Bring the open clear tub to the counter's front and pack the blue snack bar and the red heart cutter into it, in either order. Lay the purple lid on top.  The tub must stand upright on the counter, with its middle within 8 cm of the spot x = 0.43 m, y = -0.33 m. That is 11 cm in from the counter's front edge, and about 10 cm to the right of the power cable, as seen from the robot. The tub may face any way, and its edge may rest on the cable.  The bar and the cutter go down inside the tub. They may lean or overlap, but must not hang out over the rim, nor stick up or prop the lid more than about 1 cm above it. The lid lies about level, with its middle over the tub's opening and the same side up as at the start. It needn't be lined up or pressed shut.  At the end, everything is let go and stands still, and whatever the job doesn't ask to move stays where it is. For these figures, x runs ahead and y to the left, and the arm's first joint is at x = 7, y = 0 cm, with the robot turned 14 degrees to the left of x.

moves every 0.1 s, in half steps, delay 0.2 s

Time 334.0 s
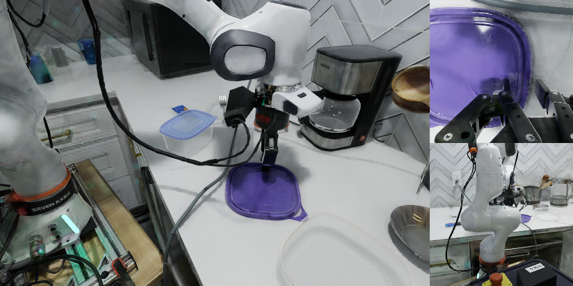C535 R530599362499600500511501599038e423481359

R489514511
R489510511
R489506511
R489506511
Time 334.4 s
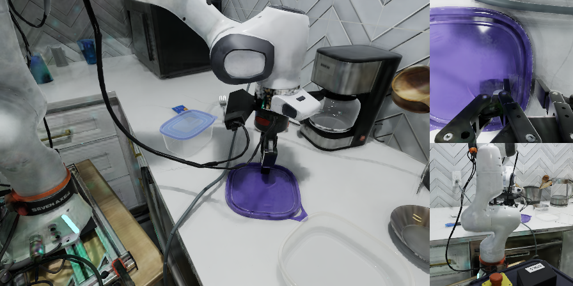C535 R530601362499600499511501599038e424481359

R489506509
R487506509
R487506507
R488506505
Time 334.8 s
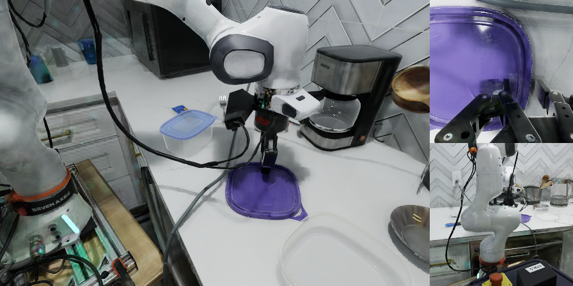C535 R530601363500600500511500599038e424481359

R488506505
R488506505500498500461
R488506505500498500461
R488506505500500502464
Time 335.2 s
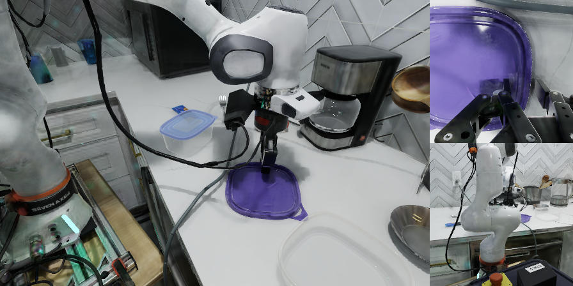C535 R530601363500600500511500599037e424481359

R484506505500500502475
R484508501500500504485
R484508499500500504489
R484508499500500504489
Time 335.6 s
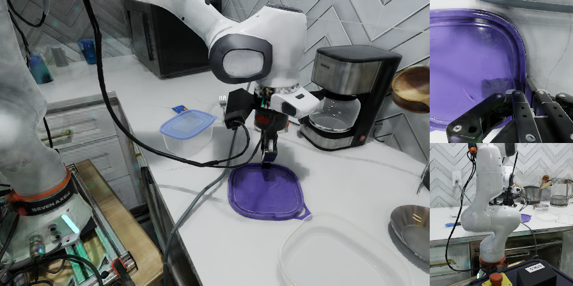C535 R531601364501600500510500599011e423481359

R484508499500500504489
R484508499
R484508499
R484508499
R484508499
R486494501500488504490
R488482503500476504490
R493478511500462504490
R500474520500456504490
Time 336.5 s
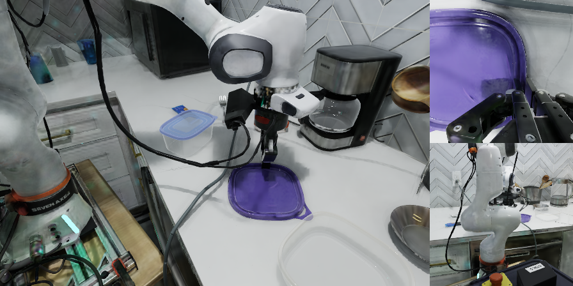C535 R531601364501600500507500600011e423481359

R509472529500452502490
R519472536500450502490
R527474539500450504490
R531480537500454504490
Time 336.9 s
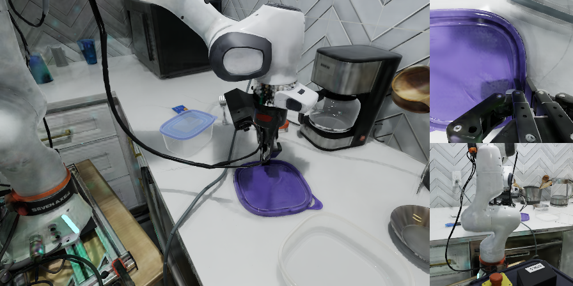C535 R531600367501600500485500599011e423481360

R530486527500466504490
R528492523498468504490
R526494518498470504490
R523492514498474504490
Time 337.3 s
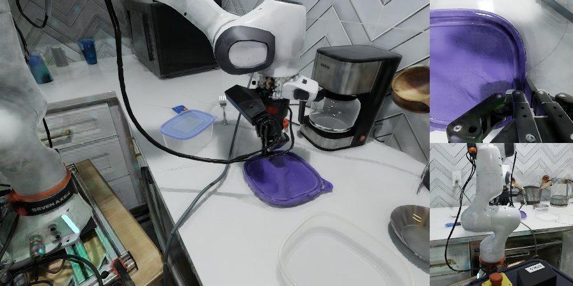C535 R533599373502600501464500593011e425482361

R521494512500484504490
R519496508500492504490
R518494506
R514498503
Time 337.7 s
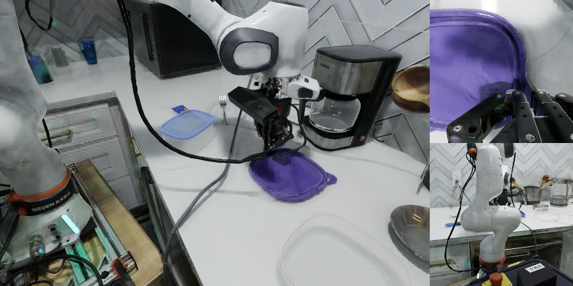C535 R535600375502600500453500588011e427483362

R514500501
R512498501
R510498501
R510498499
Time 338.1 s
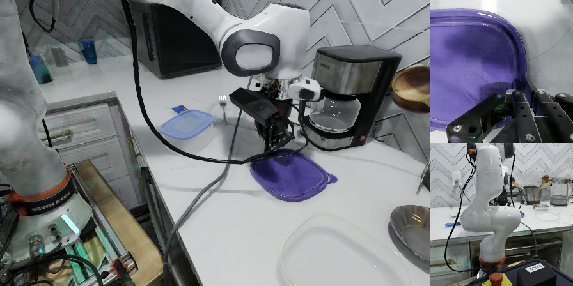C535 R536601376501600500452500588011e428484362

R510498499
R510498499
R510498499
R510498499
R508498499
R504498498
hold
R498498496
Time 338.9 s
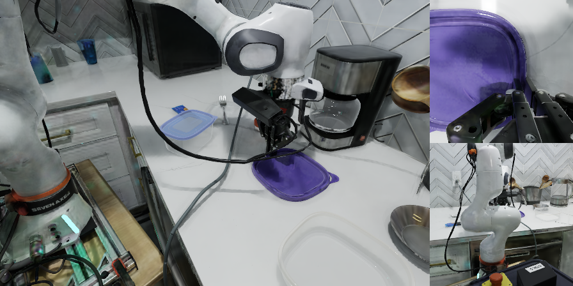C535 R537601376500600500452500588011e429484363

R498498496
R498498496
R498498496500500500525
R498498498500500500525
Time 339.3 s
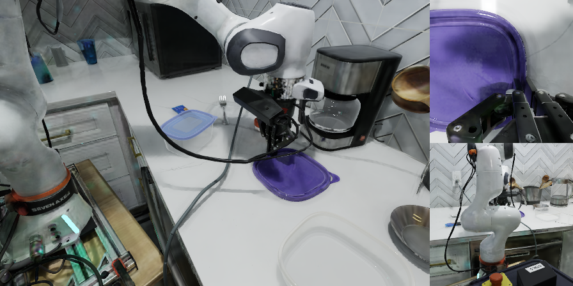C535 R537601376500600500452500588011e430485363

R498498500500500500525
R498498500500500500516
R500498502500500500507
hold
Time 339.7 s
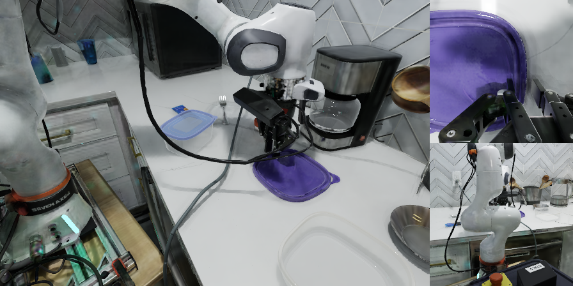C535 R537601376500600500452500588033e430485363

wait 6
R500480500
R498460500
R498434500
R496414498
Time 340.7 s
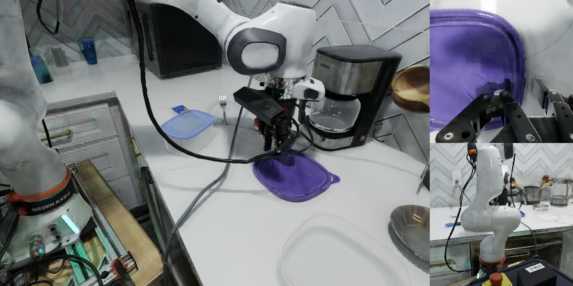C535 R538600376499600500452499588036e429484363

R495404484496498498500
R493404471494494495500
R493420445492492495500
R491434425490490495500
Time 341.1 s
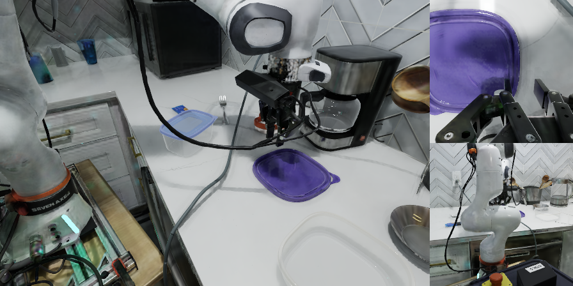C535 R538589377499600501452498588036e426483361

R490454407488490495500
R491466399488490495500
R489478397488490495500
R487486396488490497500
